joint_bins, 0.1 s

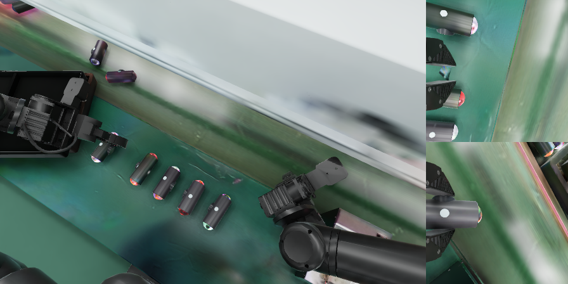R joints -98 -32 129 -127 -146 -55 -72, 443 -135 79, 46 -19 -87, -53 -84 -10, 49. L joints -79 112 -90 -125 131 49 29, 301 391 105, 27 -21 -94, 17 -95 26, 22. Camera 178 -1 780, 36 20 -91, 49 -87 0

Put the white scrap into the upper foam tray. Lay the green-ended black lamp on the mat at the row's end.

125 130 132 122 128 126 130 18 135 129 137 135 125 133 122 0
